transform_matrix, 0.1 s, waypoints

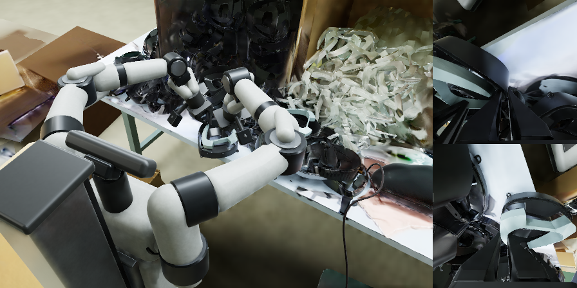R 484 -17 66, 30 12 -95, -75 64 -16, 11. L 497 79 43, 20 -32 -93, 55 82 -16, 11. Camera -304 -370 843, 63 33 -70, 46 -89 0
right matrix: -0.590 -0.749 0.303 0.484 -0.755 0.644 0.121 -0.017 -0.286 -0.157 -0.945 0.066; gripper: 0.011
left matrix: -0.807 0.555 0.201 0.497 0.482 0.817 -0.317 0.079 -0.340 -0.159 -0.927 0.043; gripper: 0.011

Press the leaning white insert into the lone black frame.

right matrix: -0.586 -0.753 0.299 0.483 -0.755 0.641 0.135 -0.013 -0.294 -0.146 -0.945 0.061; gripper: 0.000
left matrix: -0.813 0.545 0.203 0.497 0.474 0.823 -0.312 0.079 -0.337 -0.158 -0.928 0.043; gripper: 0.000
